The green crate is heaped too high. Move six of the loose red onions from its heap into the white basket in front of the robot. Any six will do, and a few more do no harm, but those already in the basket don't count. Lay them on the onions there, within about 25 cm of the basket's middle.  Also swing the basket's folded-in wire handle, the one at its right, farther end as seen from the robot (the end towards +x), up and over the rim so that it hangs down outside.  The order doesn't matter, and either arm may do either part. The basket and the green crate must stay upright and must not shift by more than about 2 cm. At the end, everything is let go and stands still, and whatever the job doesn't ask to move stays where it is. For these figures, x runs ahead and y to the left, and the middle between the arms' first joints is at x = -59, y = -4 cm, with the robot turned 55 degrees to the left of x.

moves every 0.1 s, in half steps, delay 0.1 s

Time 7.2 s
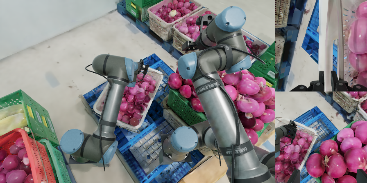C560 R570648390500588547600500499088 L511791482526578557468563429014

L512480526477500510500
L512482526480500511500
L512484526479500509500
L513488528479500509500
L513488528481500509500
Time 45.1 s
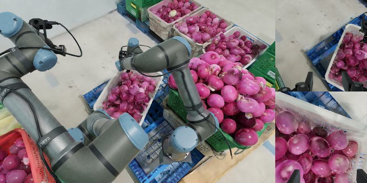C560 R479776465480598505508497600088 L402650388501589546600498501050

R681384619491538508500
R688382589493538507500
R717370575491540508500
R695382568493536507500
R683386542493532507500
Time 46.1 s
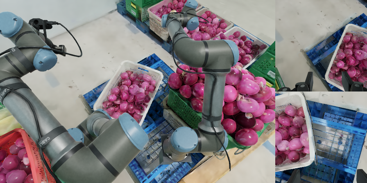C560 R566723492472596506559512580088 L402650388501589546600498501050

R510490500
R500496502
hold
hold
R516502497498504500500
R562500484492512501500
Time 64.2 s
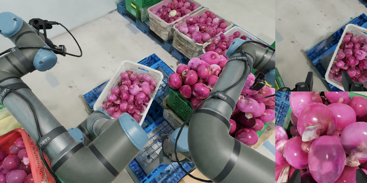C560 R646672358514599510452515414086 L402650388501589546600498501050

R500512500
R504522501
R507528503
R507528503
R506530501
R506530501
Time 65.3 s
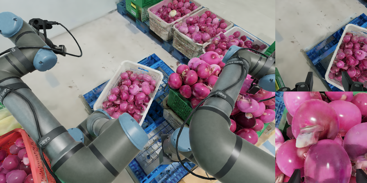C560 R647682358514599510452515414086 L402650388501589546600498501050

R505520503
R504522501
R505520503
R502520502
R502518502
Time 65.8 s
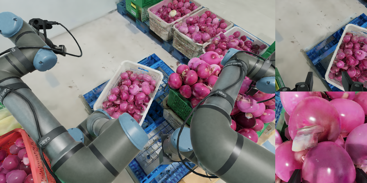C560 R648686359514599510452515414086 L402650388501589546600498501050

R502514502
R502510502
R500506502500500500460
R500504500500500500460
R500502500500500500460
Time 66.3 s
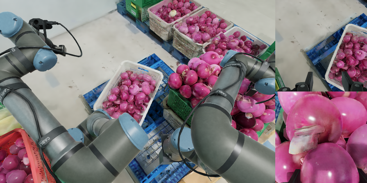C560 R648689359514599510452515414084 L402650388501589546600498501050

R500500500500500500460
R500500500500500500460
R497498496500500500460
hold
hold
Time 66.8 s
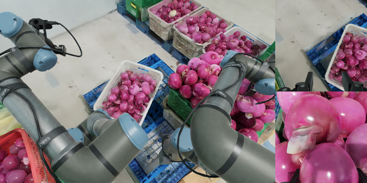C560 R648689359514599510452515414083 L402650388501589546600498501050

hold
R500496498
R498494498
R498490498
R500488500
R500486500
R500486500
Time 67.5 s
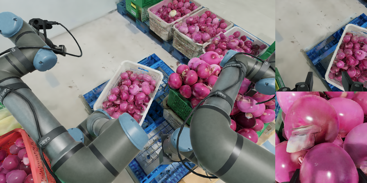C560 R648688358514599509452515413083 L402650388501589546600498501050

R500484498
R500482498
R498480498
R498478498
R498472498
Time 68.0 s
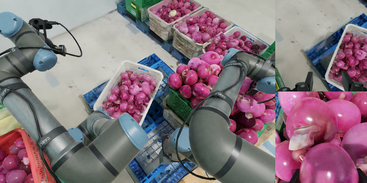C560 R647685357514599509452515413083 L402650388501589546600498501050

R497468496
R498464498
R500464500
R502462502
R502464502
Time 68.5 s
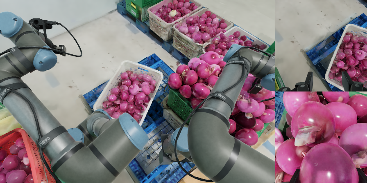C560 R646678357514599509452515413083 L402650388501589546600498501050

R500464502
R500464502
R500462502
R502462502
R502464500
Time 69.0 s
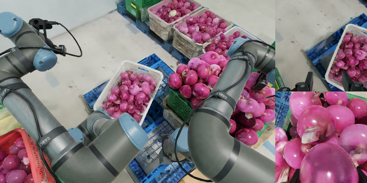C560 R646671357514599509452515413083 L402650388501589546600498501050

R502464500
R500466500
R500464502
R500476502
R502486502
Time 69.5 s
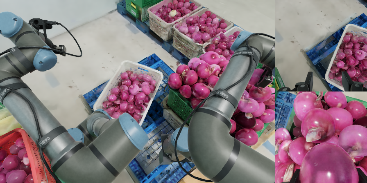C560 R646663357514599509452515414083 L402650388501589546600498501050

hold
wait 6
R494498523504496499490
R471494582510488500490
R435488664519478503490
R385482731527468506490
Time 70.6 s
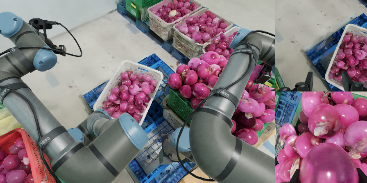C560 R644662365513598514456518412083 L402650388501589546600498501050

R334476768532462511490
R374484676522474509490
R349482668520472511490
R314480666520470513490
R329480647518472513490
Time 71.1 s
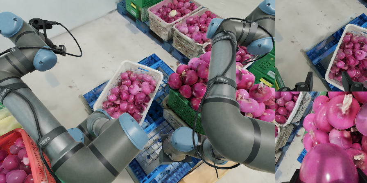C560 R613658411501594534475533409083 L402650388501589546600498501050

R339482609514476514490
R355484584512478512490
R346484585512478512490
R431494535505490505490
R481498509
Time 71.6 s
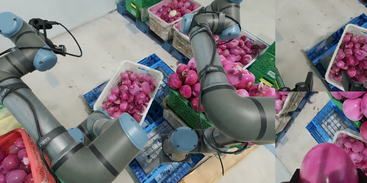C560 R578654435484589542489541410083 L402650388501589546600498501050

hold
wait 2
R489514510500498500490
R457560533495490497490
R409628561491480493490
R354702578484468490490
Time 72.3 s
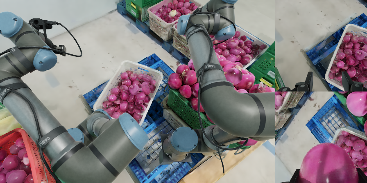C560 R572660439483590541493541409083 L402650388501589546600498501050

R311758571482458489490
R364682538487470492490
R348708512486466488490
R321750482483460484490
R338726477486464486490
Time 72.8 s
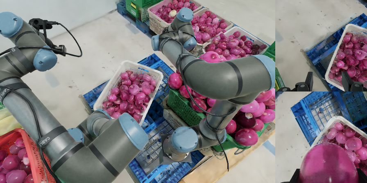C560 R538706450482595526520530407083 L402650388501589546600498501050

R349726441486462486490
R349744405487456484490
R364722408486460486490
R395700389489464483490
R414696368489462483490
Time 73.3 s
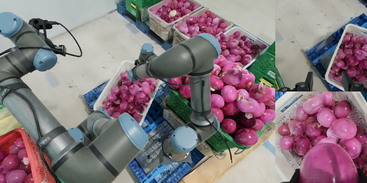C560 R503759435487599511551516416083 L402650388501589546600498501050

R425674374489466483490
R455642384492470487490
R470624387494472487490
R472642365492466485490
R491584416496478490490
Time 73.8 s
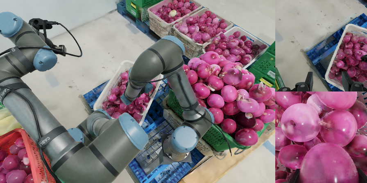C560 R489796407497600501573503431083 L402650388501589546600498501050

R500536462499490496490
R502510489
R504500497
hold
hold
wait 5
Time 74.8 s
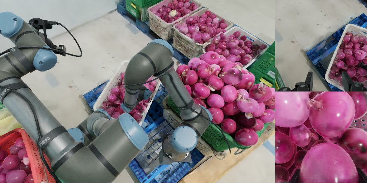C560 R488803399500600500577500437083 L402650388501589546600498501050

R500510500
R500522500
R500532500
R500532500
R500528500
R500524500
R498518500
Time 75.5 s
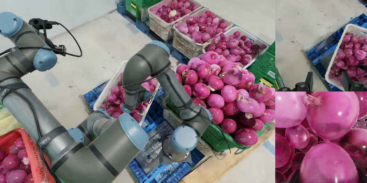C560 R488809399500600500577500436083 L402650388501589546600498501050

R498514500
R498510500500500500514
R500506500500500500505
R500504500500500500505
hold
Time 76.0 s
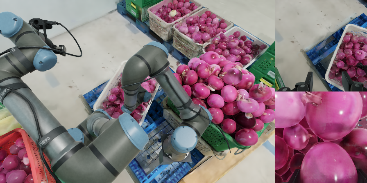C560 R488811399500600500577500436086 L402650388501589546600498501050

R500490500
R500478500
R500468500
R500468500
R500468500
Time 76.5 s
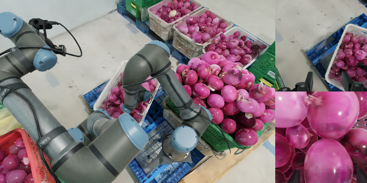C560 R488807399500600500577500436088 L402650388501589546600498501050

R500468500
R500468500
R502468500
R502480500
R500492500
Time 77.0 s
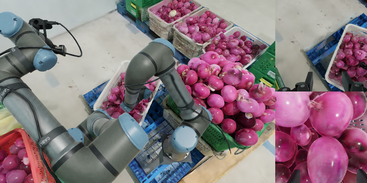C560 R488800399500600500577500436088 L402650388501589546600498501050

hold
hold
R504494510498502500500
R513474541498508502500
R528442589499518506500
R554406637502528512500
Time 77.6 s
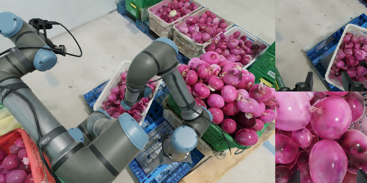C560 R490797403499600500575500434088 L402650388501589546600498501050

R588370670502536514500
R630332690505542515500
R677294694506548515500
R629358623506532511500
R657340609506532511500
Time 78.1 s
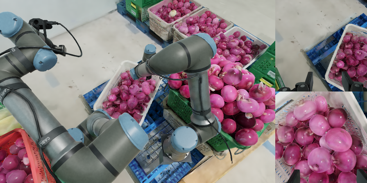C560 R515764442489599504552509415088 L402650388501589546600498501050

R699310594508536513500
R682324584508532511500
R690320549509532509500
R712304521509534509500
R694322520509532509500
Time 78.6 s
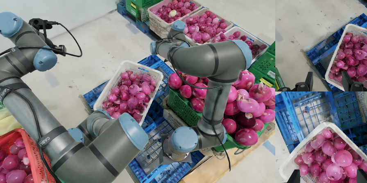C560 R554727458484598513528517406088 L402650388501589546600498501050

R674336488507526507500
R671336465507526505500
R653352467509524505500
R617382459509520505500
R595406459507516503500
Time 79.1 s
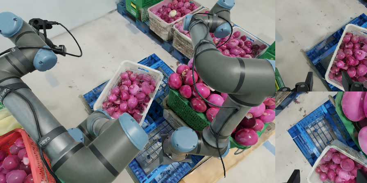C560 R594689455483596523506524403088 L402650388501589546600498501050

R596402456507516503500
R539456480502506502500
R509488494
hold
hold
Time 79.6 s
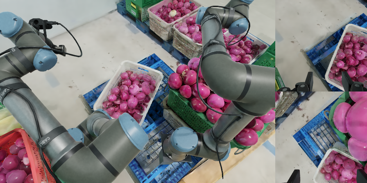C560 R607676449484595527499527404088 L402650388501589546600498501050

hold
R524508496496504501500
R592530481486514502500
R681558453473530506500
R757584410461544512500
R683560428471532511500
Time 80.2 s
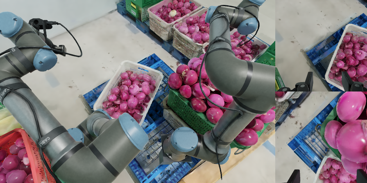C560 R627683444484597518487516402088 L402650388501589546600498501050

R692568398470534515500
R705576364469538519500
R681566378474534516500
R648558373477530518500
R620550377480526517500
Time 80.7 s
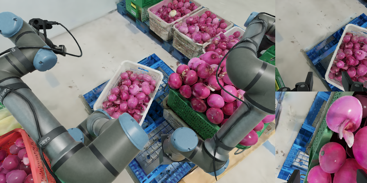C560 R670698418474597501460490409088 L402650388501589546600498501050

R623550373480528517500
R551526441491514509500
R512508486
hold
hold
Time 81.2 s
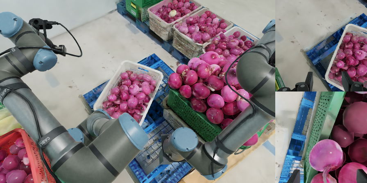C560 R687705402466594497450478416088 L402650388501589546600498501050

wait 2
R498510498
R496520499
R491530497
R491528497
R489528498
R492526499
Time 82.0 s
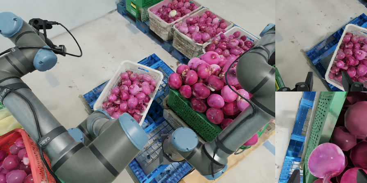C560 R686711401465594496449478417088 L402650388501589546600498501050

R490526500
R490524500
R488522500
R490520500
R490518502
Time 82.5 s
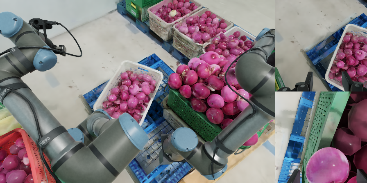C560 R684717401465594496449478417088 L402650388501589546600498501050

R492516501
R492512501
R492512499
R494508501
R494506501
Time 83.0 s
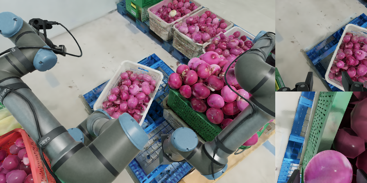C560 R682721400465594496449478417088 L402650388501589546600498501050

R496502503
R496504501
hold
hold
R498500500502498498460
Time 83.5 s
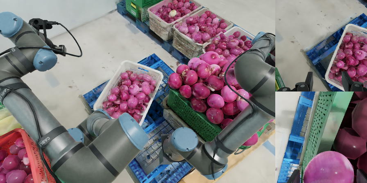C560 R682722400465594496449478417088 L402650388501589546600498501050

R498500500502498498460
R498498500500498500460
R500498502500500500460
R500500502500500500460
R500504500500500500460
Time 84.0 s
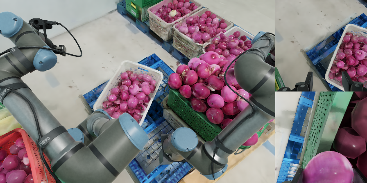C560 R682722401466594496450479416078 L402650388501589546600498501050

hold
hold
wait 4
R502496502
R505494503
R509490505
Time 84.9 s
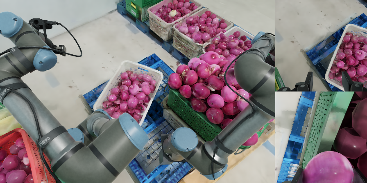C560 R682721401466594496450479416078 L402650388501589546600498501050

R511490504
R511488504
R512488502
R513486504
R517484505
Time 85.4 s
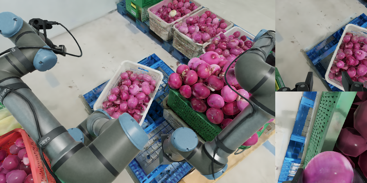C560 R684719402466594496450479416078 L402650388501589546600498501050

R515478506
R513474504
R506470501
R504468499
R501468496
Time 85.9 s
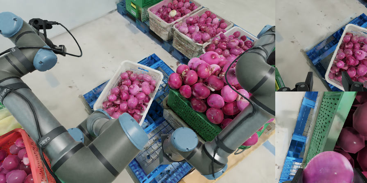C560 R687714404466594496450478416078 L402650388501589546600498501050

R502464498
R500464498
R502462498
R500462498
R502462498
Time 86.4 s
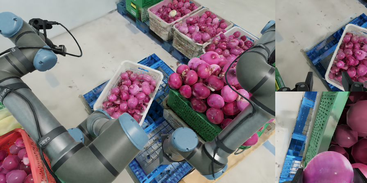C560 R687707404465594496450478416078 L402650388501589546600498501050

R500474498
R500486498
R500496498
R500496498
R500496498
R500496498
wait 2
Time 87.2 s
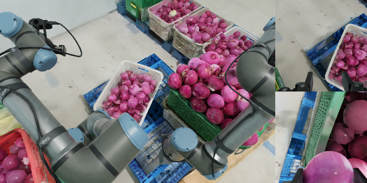C560 R687703403466594496450478416078 L402650388501589546600498501050

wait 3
R486498516502498500490
R450488565504494497490
R389476631509486494490
R322460689513478494490
R259450717517470493490
R329464645512480496490
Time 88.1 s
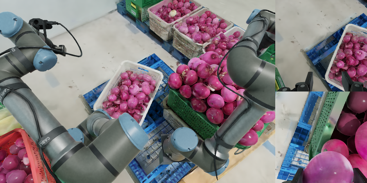C560 R665697427469595499458485411078 L402650388501589546600498501050

R299462637512478498490
R254454637514474500490
R274460621514476500490
R275460591514478502490
R263458574515478504490
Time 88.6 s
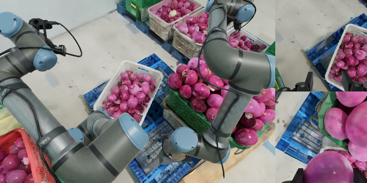C560 R616688458471595503475496403078 L402650388501589546600498501050

R284460565511478504490
R318468539509482505490
R346472525507486503490
R340474524509486503490
R428488507504494501490
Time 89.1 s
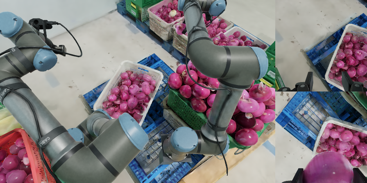C560 R571680470467594507489503401078 L402650388501589546600498501050

R482500501
hold
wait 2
R482528515500492498490
R435602547503472491490
R362710585507442481490
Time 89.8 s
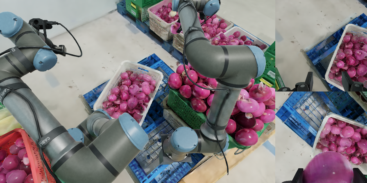C560 R564682472467594507494505400078 L402650388501589546600498501050

R385672565506454485490
R346730561507438481490
R300796544508422476490
R319766533507430479490
R317778493507428479490
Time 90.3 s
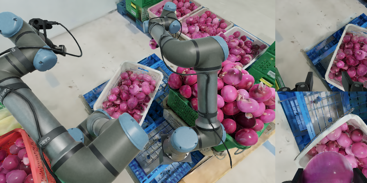C560 R528735486481598499544508410078 L402650388501589546600498501050

R312796461509420478490
R329762458507428481490
R367724438505440483490
R396690434506448487490
R407666438504454487490
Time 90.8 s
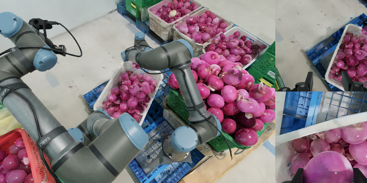C560 R494788479495600499582503444078 L402650388501589546600498501050

R457588462501474494490
R488530488499492496490
R488524490500494498490
hold
hold
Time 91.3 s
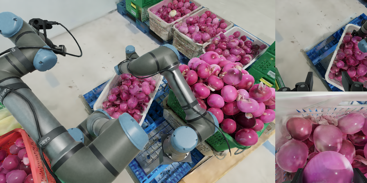C560 R484806472500600500591500458078 L402650388501589546600498501050

hold
R498512498
R496522499
R496530501
R494528501
R496526501
